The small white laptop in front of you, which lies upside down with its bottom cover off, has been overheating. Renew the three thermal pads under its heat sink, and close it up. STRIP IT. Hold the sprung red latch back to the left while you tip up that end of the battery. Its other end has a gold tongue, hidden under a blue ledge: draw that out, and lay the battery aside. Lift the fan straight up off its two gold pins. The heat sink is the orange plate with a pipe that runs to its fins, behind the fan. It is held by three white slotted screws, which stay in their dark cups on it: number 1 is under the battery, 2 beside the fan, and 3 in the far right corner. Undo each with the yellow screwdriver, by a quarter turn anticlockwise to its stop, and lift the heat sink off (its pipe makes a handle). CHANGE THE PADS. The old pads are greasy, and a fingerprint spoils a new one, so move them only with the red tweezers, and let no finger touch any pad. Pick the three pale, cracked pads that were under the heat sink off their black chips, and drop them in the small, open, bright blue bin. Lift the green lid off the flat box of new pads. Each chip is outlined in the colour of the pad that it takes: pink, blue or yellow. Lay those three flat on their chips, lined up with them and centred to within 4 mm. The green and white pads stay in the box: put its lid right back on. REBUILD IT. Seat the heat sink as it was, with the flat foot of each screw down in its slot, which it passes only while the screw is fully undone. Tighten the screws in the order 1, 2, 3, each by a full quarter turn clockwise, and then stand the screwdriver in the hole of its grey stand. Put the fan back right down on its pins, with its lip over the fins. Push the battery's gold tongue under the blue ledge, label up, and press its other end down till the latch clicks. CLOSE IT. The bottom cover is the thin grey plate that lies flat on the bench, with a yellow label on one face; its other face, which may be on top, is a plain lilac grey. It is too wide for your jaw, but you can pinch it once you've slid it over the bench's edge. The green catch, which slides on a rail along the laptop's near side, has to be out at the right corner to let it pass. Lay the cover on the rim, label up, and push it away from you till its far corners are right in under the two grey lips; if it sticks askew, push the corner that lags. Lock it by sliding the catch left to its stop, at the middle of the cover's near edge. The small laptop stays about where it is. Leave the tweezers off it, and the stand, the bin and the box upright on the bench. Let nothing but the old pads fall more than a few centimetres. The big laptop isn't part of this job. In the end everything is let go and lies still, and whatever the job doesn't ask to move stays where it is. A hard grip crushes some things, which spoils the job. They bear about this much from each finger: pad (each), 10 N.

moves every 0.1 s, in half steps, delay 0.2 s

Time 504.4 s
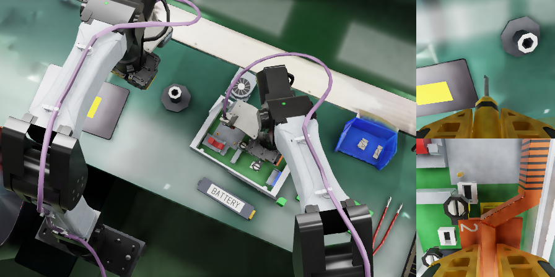C577 R527759302493600503552501586010 L464734330500600499585499448019

R500500506
R500498506
R500500504
R501500504
R501498504
R501498504
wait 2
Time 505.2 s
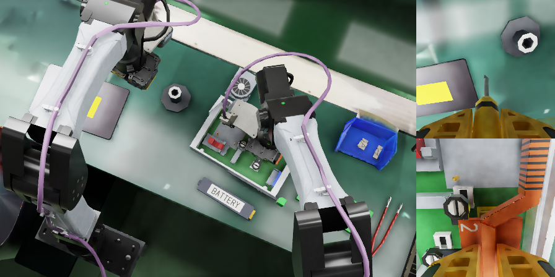C577 R527759303493600503552501586010 L464734330500600499585499448019

R497498503
R497498503
R497498503
R497496503
R497496503
R497496503
R498496505
R499496509
R499496509
R498496507
R500496504
R500496504
R500496504
R500498504
hold
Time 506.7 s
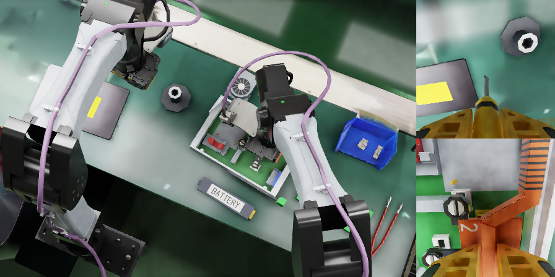C577 R527759304493600504552501586010 L464734330500600499585499448019

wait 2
R504500499
R506500498
R506500498
R506500498
R506500498
R505500496
R503500497
R503500497
R505500496
R503500497
R503500497
R503500497
R503500497
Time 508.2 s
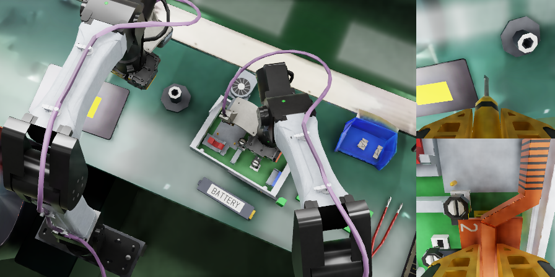C577 R527759304492600504551501586010 L464734330500600499585499448019

R503500497
R503500497
R505500496
R507500495
R505500496
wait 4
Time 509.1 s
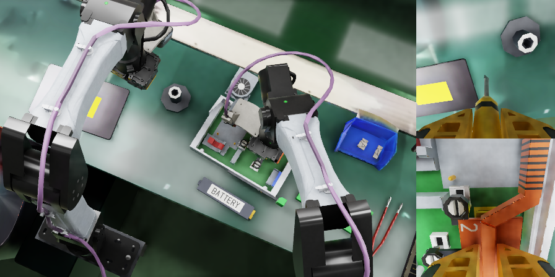C577 R528760303492600503552502586010 L464734330500600499585499448019

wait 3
R500496500
R500496500
R500496500
R500494500
R500494500
R498494501
R496496501
R496500501
R498504501
R498508501
R498512501
R499516503
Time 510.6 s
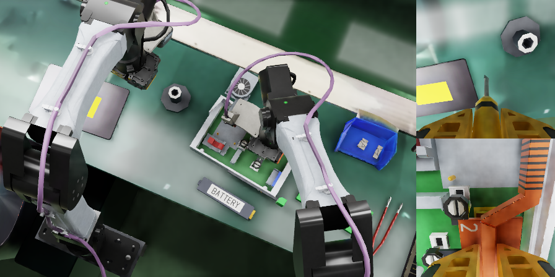C577 R528760303492600503552501586010 L464734330500600499585499448019

R501518502
R500518500
R500520500
R500518500
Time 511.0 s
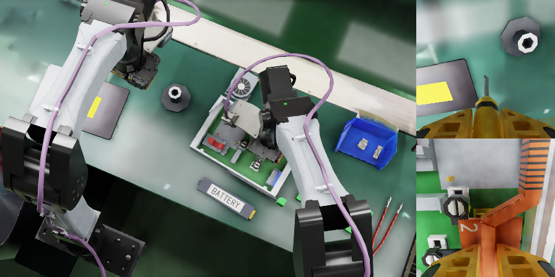C577 R528761303492600504552501586010 L464734330500600499585499448019

R500514500
R499514498
R499514498
R499514498
R499514498
R499514498
R499514498
R500512500
R500512500
R502512499
R500512500
R500512500
R499510498
R500510500
R500508500
